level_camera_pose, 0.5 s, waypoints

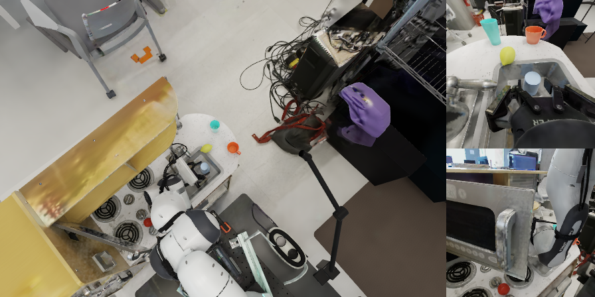R -95 1430 300, 65 58 50, 61 0 -79, 63. Camera 1478, 0 96 27, 100 0 0
R476858325565558550561500421063

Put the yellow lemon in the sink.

R478839324556570543530531410063
